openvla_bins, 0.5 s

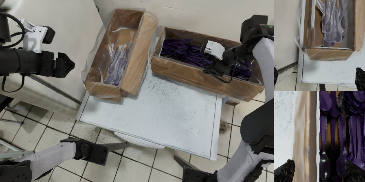R 307 -111 608, -30 11 95, 40 -89 22, 63. L -251 -89 455, 23 -15 96, 96 18 -20, 94. Camera 745, -12 -33 -94

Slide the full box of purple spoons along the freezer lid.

128 128 128 127 127 128 167 128 128 128 128 128 128 255
